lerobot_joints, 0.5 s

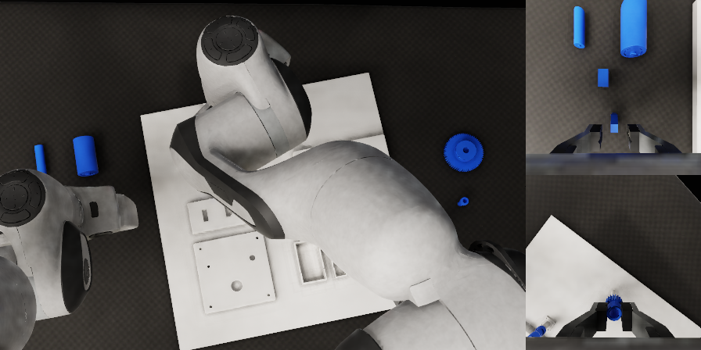R joints 23 47 5 -91 -5 138 28, 611 74 52, -1 0 -100, 74 -67 0, 14. L joints 8 20 1 -149 -2 168 44, 423 318 40, 0 0 -100, 19 -98 0, 28. Camera 276 35 1121, 21 0 -98, 0 -100 0
{"right_j1.pos": 23.5, "right_j2.pos": 47.1, "right_j3.pos": 5.2, "right_j4.pos": -91.3, "right_j5.pos": -5.4, "right_j6.pos": 137.9, "right_j7.pos": 28.1, "right_grip.pos": 18, "left_j1.pos": 7.5, "left_j2.pos": 19.7, "left_j3.pos": 1.4, "left_j4.pos": -148.8, "left_j5.pos": -1.5, "left_j6.pos": 168.2, "left_j7.pos": 44.0, "left_grip.pos": 35}

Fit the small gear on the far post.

{"right_j1.pos": 23.5, "right_j2.pos": 47.5, "right_j3.pos": 5.3, "right_j4.pos": -90.8, "right_j5.pos": -5.5, "right_j6.pos": 137.7, "right_j7.pos": 28.1, "right_grip.pos": 0, "left_j1.pos": 7.9, "left_j2.pos": 22.8, "left_j3.pos": 1.1, "left_j4.pos": -148.0, "left_j5.pos": -1.5, "left_j6.pos": 170.5, "left_j7.pos": 44.5, "left_grip.pos": 35}
